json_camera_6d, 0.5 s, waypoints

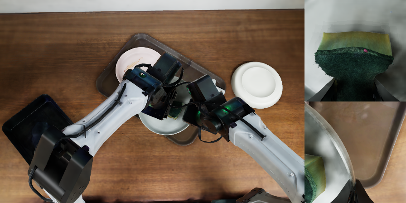R 125 44 829, -14 6 99, 91 40 10, 4. L 44 14 838, 29 23 93, 38 -92 11, 37. Camera 921, 1 -36 -93
{"right": {"position": [0.125, 0.044, 0.829], "rotation": [0.392, -0.914, 0.107, 0.910, 0.402, 0.101], "gripper": 0.004}, "left": {"position": [0.044, 0.014, 0.838], "rotation": [-0.876, -0.323, 0.357, 0.382, -0.918, 0.107], "gripper": 0.037}}

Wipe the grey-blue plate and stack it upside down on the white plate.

{"right": {"position": [0.129, 0.047, 0.833], "rotation": [0.386, -0.916, 0.112, 0.915, 0.396, 0.080], "gripper": 0.000}, "left": {"position": [0.031, -0.004, 0.770], "rotation": [-0.882, -0.346, 0.320, 0.396, -0.912, 0.105], "gripper": 0.034}}
